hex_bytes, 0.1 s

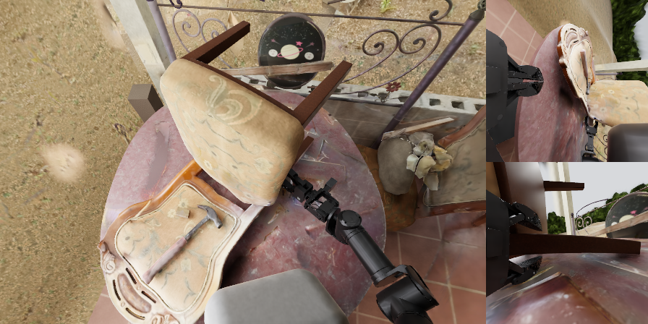R 99 895 429, -66 15 74, 1 98 -19, 68. L -196 899 -235, -9 43 90, 100 0 10, 0. Camera 960, -6 88 47, 100 6 0

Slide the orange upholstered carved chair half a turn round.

80480D7FA803809804B47800800800800800800FFF
